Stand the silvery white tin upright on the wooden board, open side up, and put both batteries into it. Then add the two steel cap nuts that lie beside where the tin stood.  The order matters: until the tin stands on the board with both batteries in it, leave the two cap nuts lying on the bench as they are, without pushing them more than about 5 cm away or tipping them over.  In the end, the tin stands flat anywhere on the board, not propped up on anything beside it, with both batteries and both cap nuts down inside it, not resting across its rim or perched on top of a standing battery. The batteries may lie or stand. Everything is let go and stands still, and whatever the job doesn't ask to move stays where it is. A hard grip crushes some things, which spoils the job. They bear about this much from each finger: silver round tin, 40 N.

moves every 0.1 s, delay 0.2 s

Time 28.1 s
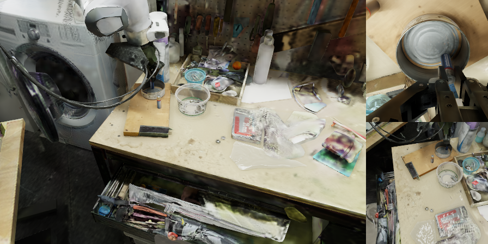C543 R475643454512598517419500558014e366538397

R500499500500500500517
R500499500500500500508
R500488500
R500478499
R502465489
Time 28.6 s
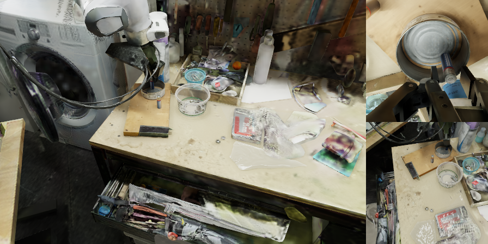C543 R475643454512598517418500558032e366538397

R502456478
R503465463
R503477454
R503490452500500503500
R501499456501500504500
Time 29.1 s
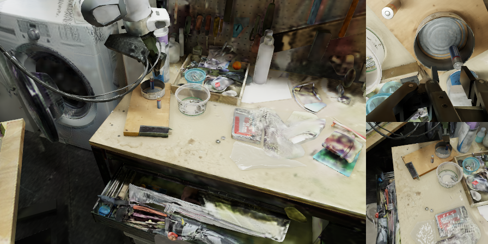C543 R478633449515598516418503558032e363536395

R498502464502500504500
R496501472502500504500
R494499478502500503500
R493498483502500503500
R492497490502500503500
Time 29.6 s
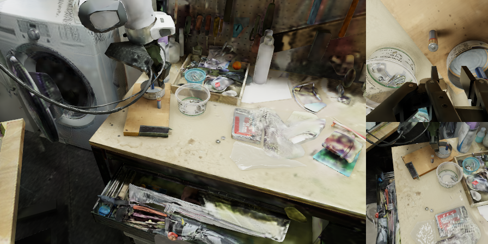C543 R482633433515598514418504558032e362535392

R492497491503500503500
R492497492503500503500
R492497491503500503500
R492497490502500503500
R492497490502501503500
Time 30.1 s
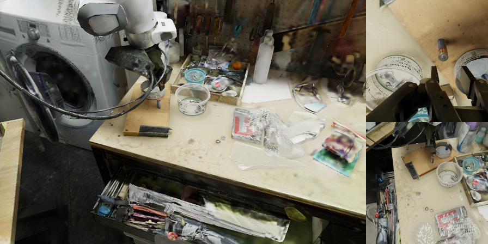C543 R483633428515598514418504558032e362535391

R492496491502501503500
R491496494503500503500
R490496497503500503500
R490496499503500503500
R490496500502500503500
